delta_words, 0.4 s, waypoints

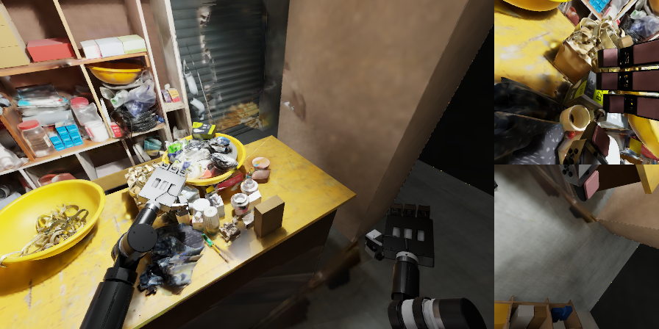R 458 671 418, -21 62 76, 97 6 21, 117, tips -37 85 167, 69 210 227, 67 239 202, 64 257 170. L -270 668 624, 67 60 43, 55 -2 -83, 29, tips -21 -99 155, -26 -131 148, -38 -147 121, -39 -166 96. Base. Camera 816, 0 62 78, 100 0 0

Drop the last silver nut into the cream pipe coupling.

R right 0t499500499m500500500r499500500 L right 2 down 1 away 4 tipaway 0 close 1t500500499i500500500m500501500r500500500 B500500500
